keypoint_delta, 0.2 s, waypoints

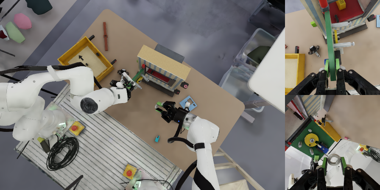R 88 1083 81, -83 35 44, -11 66 -74, 33. L -91 1019 185, 35 86 37, 72 0 -69, 13. Camera 1267, 0 99 14, 100 0 0

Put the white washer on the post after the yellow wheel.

R499508507497505485499459532 L500500500491500509509500491
